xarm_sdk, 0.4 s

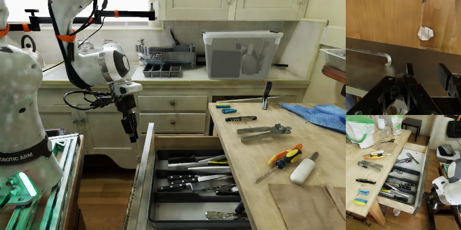R 300 126 -53, 14 -33 -93, 25 93 -29, 40. Camera 266 -548 382, 24 86 -45, 96 -26 1
arm.set_servo_cartesian([299.8, 126.5, -52.9, -163.0, 12.1, 168.7])
arm.set_gripper_position(391)

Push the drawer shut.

arm.set_servo_cartesian([322.6, 132.2, -71.0, -163.2, 13.5, 169.0])
arm.set_gripper_position(389)
